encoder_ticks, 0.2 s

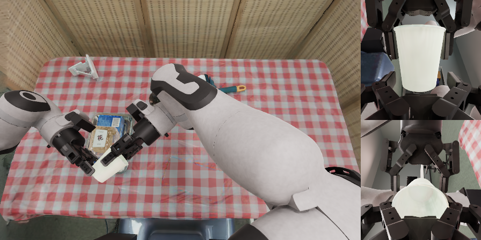R joints 13 24 13 -116 68 84 -98, 328 174 258, -71 70 -7, 8 -3 -100, 66. L joints 22 18 -1 -126 -34 60 31, 297 204 257, -64 -77 0, -7 5 100, 85. Camera 235 -27 863, 36 2 -93, 5 -100 0
2190,2324,2194,723,2818,3002,928,66,2302,2258,2032,612,1657,2731,2396,85

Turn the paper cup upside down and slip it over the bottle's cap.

2190,2324,2194,723,2818,3002,928,66,2294,2229,2030,578,1652,2762,2396,85
